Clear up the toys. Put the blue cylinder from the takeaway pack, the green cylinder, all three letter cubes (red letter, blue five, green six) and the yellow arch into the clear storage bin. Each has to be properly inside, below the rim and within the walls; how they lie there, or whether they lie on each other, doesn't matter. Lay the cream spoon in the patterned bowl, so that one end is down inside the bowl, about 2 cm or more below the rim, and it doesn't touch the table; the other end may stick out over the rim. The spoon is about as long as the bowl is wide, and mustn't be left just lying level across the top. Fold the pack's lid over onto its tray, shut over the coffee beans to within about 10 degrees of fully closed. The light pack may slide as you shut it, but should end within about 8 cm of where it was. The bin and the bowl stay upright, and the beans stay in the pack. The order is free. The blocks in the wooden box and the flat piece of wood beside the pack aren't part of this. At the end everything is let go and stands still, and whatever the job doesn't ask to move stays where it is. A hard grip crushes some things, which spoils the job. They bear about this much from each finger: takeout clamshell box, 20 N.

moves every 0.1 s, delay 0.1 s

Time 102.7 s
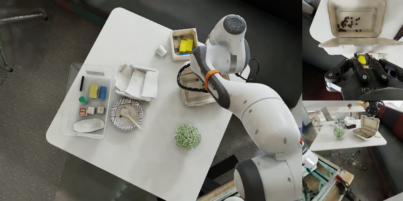C579 R558772350497600508401498484030e575659237

R509516444503496499500
R508519448503496499500
R507522454503496499500
R506523459503496499500
R504521468504495499500
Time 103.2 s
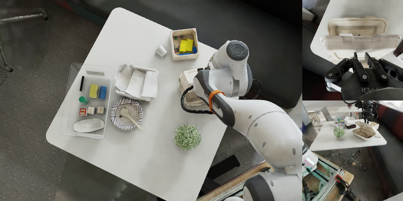C579 R561781332497600507401498484030e577652229

R502519474504495499500
R500515481504495499500
R499513485503495499500
R498510489503495500500
R497509493503495500500
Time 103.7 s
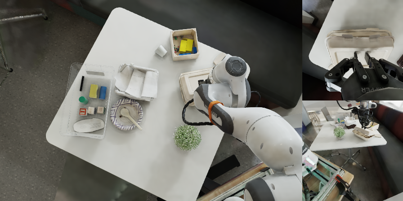C579 R564789324498600507401499484030e577652228

R496505496504496500500
R496503498503496500500
R496503498503496500500
R496503498503496500500
R496503498503496500500
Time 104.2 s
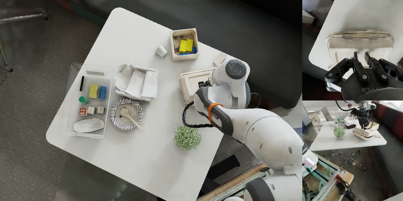C579 R564790323498600508401500484030e577652228

R495503497502496500500
R496503497502496500500
R496503497
R496488496500498500540
R496473496500498500540
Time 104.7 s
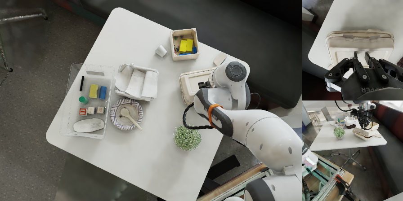C579 R564790323498599510402500482032e578651227

R497451491500498500540
R500431485500499500540
R504420474499500500536
R507417463499500500527
R508427459499501499518
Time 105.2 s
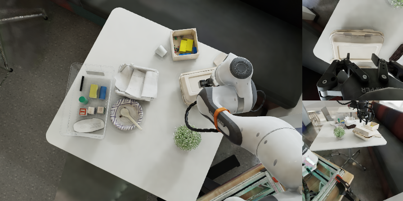C579 R563774321497599510402499480074e581646218

R508438459500501499509
R506460469
R505478480
R504491489
R503496494
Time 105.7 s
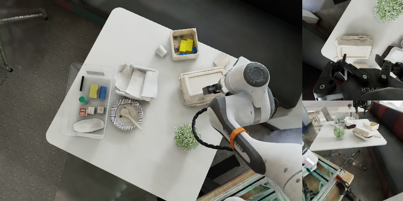C579 R565757311497599511402499480088e589639200

R503497498
R502495499
R502495499
R501495500
R501495500
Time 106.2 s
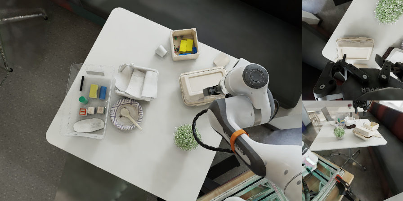C579 R565757310498599510402500480088e589639199

R500496501
R500498501
hold
hold
hold
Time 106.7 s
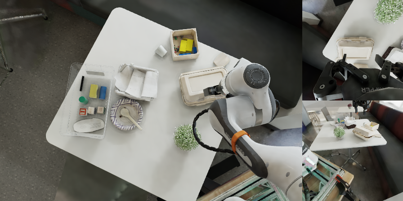C579 R565756310498599510402500481088e590639198

hold
hold
hold
hold
hold
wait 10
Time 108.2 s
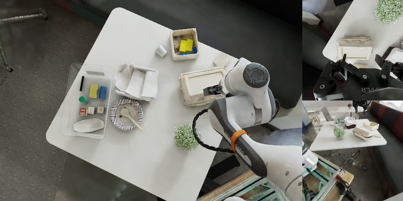C579 R565756310498599510402500481088e589639199

hold
hold
hold
hold
hold
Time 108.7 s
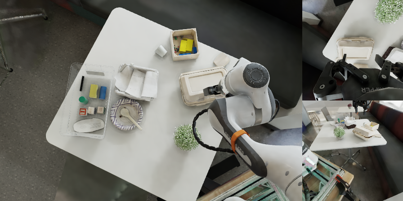C579 R565756310498599510402500481088e589639199

hold
hold
hold
hold
hold
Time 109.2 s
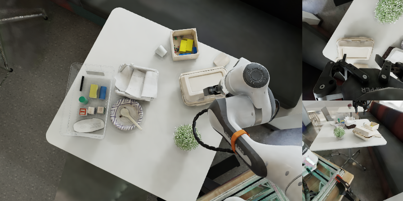C579 R565756310498599510402500481088e589639199

done
